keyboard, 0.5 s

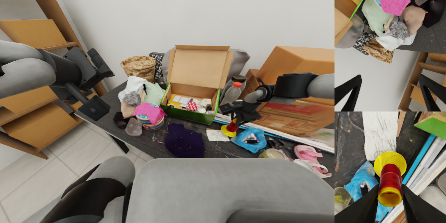R 335 370 287, 1 100 -1, -2 1 100, 36. L -206 138 262, 0 61 79, -82 45 -35, 89. Base. Camera 463, -1 71 70, 100 1 0

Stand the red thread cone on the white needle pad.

R> a47 r5 s15 q1 x36 L> x1
